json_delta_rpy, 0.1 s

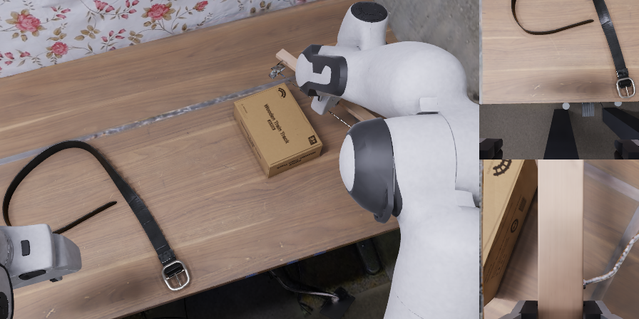R 610 -462 119, 0 0 -100, 45 -89 0, 27. L 331 242 321, 0 0 -100, -4 -100 0, 78. Camera 85 -28 1042, 43 -14 -89, -32 -95 0

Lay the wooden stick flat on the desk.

{"right": {"position": {"x": 4.4, "y": -13.6, "z": 0.4}, "rotation": {"roll": -0.1, "pitch": 0.2, "yaw": 0.4}, "grip": 0.21}}
